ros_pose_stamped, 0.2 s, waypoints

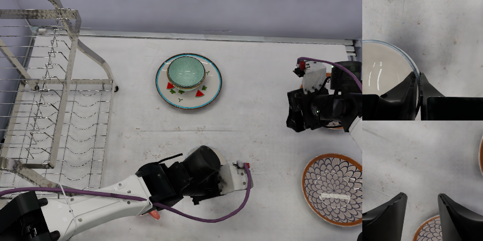R 367 -277 157, 47 27 -84, 39 -92 -8, 43. L 196 -62 106, 20 -67 -71, -98 -19 -9, 6. Camera -9 25 908, 43 0 -90, 3 -100 1
right_pose: {position: {x: 0.3673, y: -0.2765, z: 0.1566}, orientation: {x: -0.942, y: -0.181, z: -0.266, w: 0.092}}
right_gripper: {position: 0.0432}
left_pose: {position: {x: 0.1960, y: -0.0624, z: 0.1062}, orientation: {x: 0.704, y: -0.601, z: 0.318, w: 0.205}}
left_gripper: {position: 0.0060}

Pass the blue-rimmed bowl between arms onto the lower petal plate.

right_pose: {position: {x: 0.3052, y: -0.2083, z: 0.1566}, orientation: {x: -0.919, y: -0.312, z: -0.206, w: 0.123}}
right_gripper: {position: 0.0435}
left_pose: {position: {x: 0.1809, y: -0.0929, z: 0.1242}, orientation: {x: 0.594, y: -0.696, z: 0.290, w: 0.279}}
left_gripper: {position: 0.0000}
